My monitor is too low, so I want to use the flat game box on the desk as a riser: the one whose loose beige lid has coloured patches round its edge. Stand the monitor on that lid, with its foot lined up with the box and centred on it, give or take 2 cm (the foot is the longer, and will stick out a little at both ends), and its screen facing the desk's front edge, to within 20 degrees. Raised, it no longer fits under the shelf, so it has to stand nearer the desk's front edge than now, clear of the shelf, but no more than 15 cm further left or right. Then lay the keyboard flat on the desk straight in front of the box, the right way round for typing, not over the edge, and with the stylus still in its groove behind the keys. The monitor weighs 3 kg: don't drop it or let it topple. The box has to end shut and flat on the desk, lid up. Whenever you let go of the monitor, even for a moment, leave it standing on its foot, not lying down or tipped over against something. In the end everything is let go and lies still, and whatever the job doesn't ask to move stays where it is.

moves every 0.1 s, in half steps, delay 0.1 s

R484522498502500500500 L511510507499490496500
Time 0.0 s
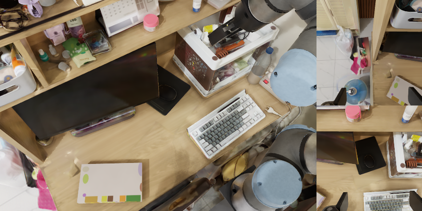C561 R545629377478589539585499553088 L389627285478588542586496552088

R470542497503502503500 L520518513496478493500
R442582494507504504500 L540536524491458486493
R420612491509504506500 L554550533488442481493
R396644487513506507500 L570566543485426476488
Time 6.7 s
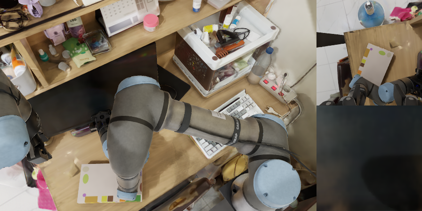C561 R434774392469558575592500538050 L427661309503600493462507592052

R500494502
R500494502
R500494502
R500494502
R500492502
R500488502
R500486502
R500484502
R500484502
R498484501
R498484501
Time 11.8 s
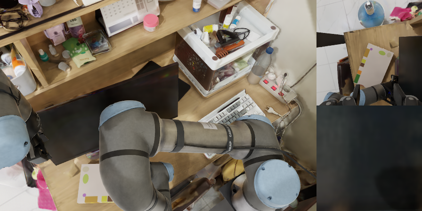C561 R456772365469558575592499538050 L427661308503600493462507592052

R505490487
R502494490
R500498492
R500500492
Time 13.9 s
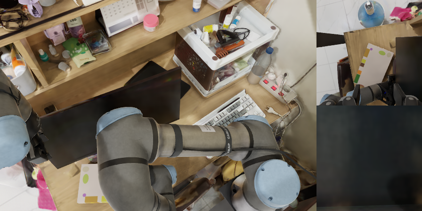C561 R458771360469558576592500538085 L427661308503600493462507592052

R555418382453506483500 L513504522
R567412368432510475500 L527506543
R563420349418516472500 L550510582
R558430329410522470500 L571514616500498500500
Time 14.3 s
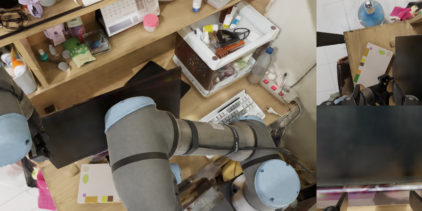C561 R463762345476574562593500536088 L429662312503600493462508592052

R536452309413530475500 L589516643
R516470296419538478500 L601520662
R493486289426544484500 L608522674500496500500
R476498282433546486500 L611522679
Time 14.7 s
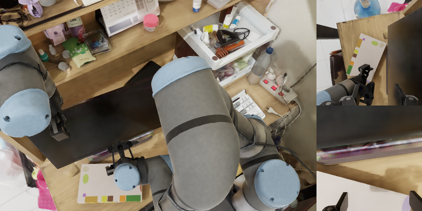C561 R467757323490594534597502523088 L439664329503600493461508592052

R470514289443544488500 L610522676
R469528295451538490500 L607522670
R478542326466528494500 L593520646
R488556353479518495500 L579518624
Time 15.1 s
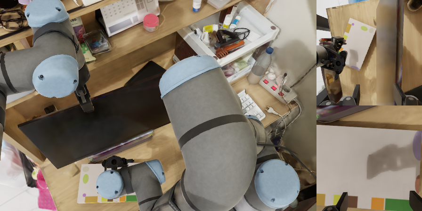C561 R463759298498599512600501506088 L451666350503600493460508591052

R493546400488510497500 L556512585
R497532436494504499500 L536508554
R498518465 L522504530
R500510482 L513502515
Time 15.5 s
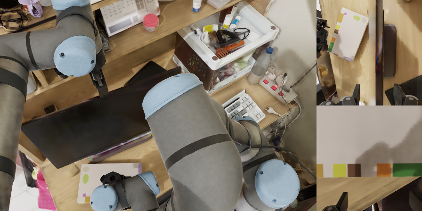C561 R462764287500600507600500502088 L458667360503600493460508591052

R500504490 L506502508
R501502494 L503500503
hold
hold
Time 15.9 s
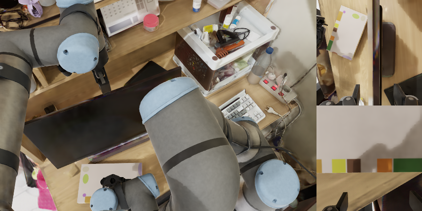C561 R462765285500600507600500502088 L459668361503600493460508591052

hold
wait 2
L499518496500498500495
L499538496500498500495
L501562496500498500487
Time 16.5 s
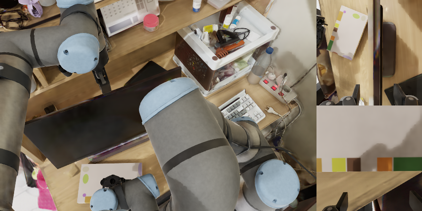C561 R462765285500600507600500502088 L459669360503600492460508591052

L501580494500498500487
L501586494500500500486
L501586494500500500487
L501564496500500500460
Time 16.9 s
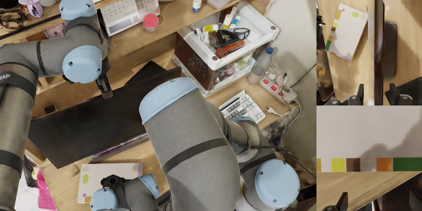C561 R463765285500600507600500502088 L459678360503600493460508591039

L500544498500500500461
L500526500500500500464
L502514500500500500466
L502506500500500500478
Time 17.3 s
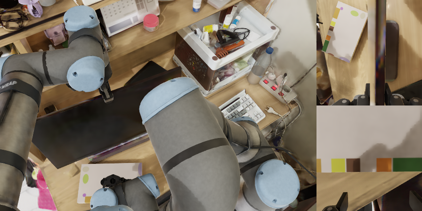C561 R463765285500600507600500502088 L459683360503600493460507591014

L500504500500500500487
L500500498498500500486
L500500498498500500486
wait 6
L500496498
L500494498
L500494498
L500496498
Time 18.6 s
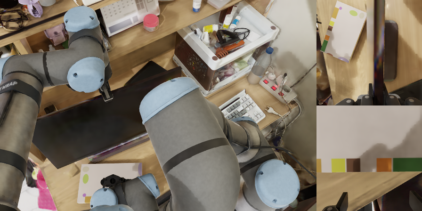C561 R463765285500600507600500502088 L459683360503600493460507591014

L500496500
L500496500
L500496500
L500496500
L500496500
L500496500
L498490501
L495486505
L495486503
L495486505
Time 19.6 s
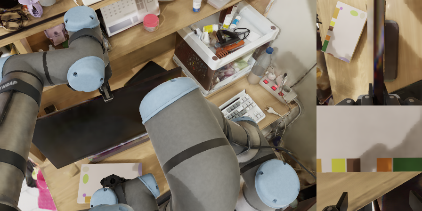C561 R462765285500600507600500502088 L459683360503600493460508591014

L495486503
L497486503
L497488503
L497488503
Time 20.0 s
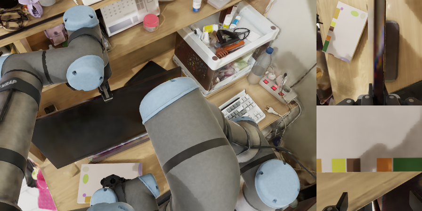C561 R462765285500600507600500502088 L459683360503600492460509591013

L497488505
L497488505
L499490506
L499492504
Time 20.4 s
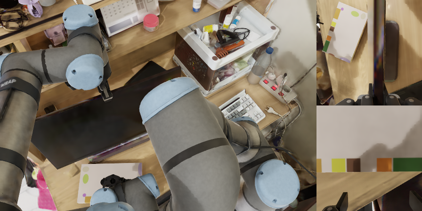C561 R462765285500600507600500502088 L458682360503600492460509591014

L499492504
L500494502
L500490502
L500488502
L500480502
L499472504
L499462504
L499454504
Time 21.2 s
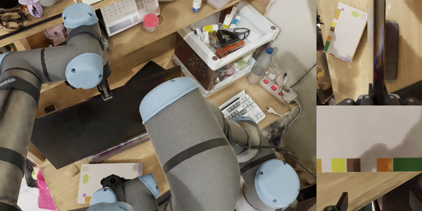C561 R462765285500600507600500502088 L458681360503600491460509591014

L499446504
L499440504
L500436502
L500434502
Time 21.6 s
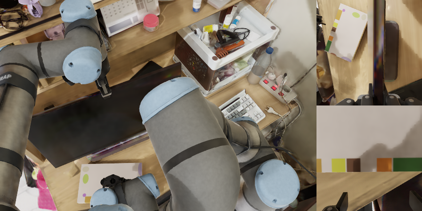C561 R462765285500600507600500502088 L458676360503600491460509591014

R501514504 L500434502
R501526506 L500436502
R502542511 L500442502
R503552515 L500446502
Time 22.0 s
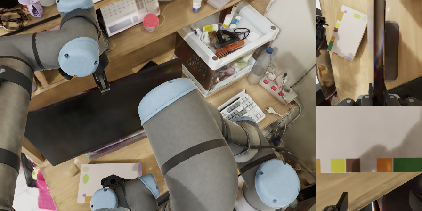C561 R463767286500600507600500502088 L458669360503600491460509591014

R502556517 L500456502
R502556517500502500500 L500464502
R503542513 L500472502
R502528509 L500478502
